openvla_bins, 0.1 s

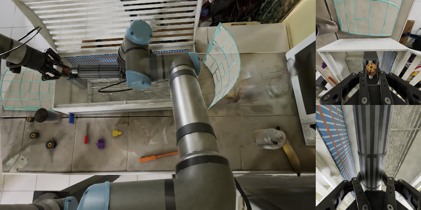R -164 -151 795, -35 22 91, 4 98 -22, 64. L -402 -146 765, 42 17 89, -5 -98 21, 34. Camera 852, -5 -21 -98

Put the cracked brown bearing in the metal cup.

128 128 128 128 128 128 72 126 128 128 128 128 128 0
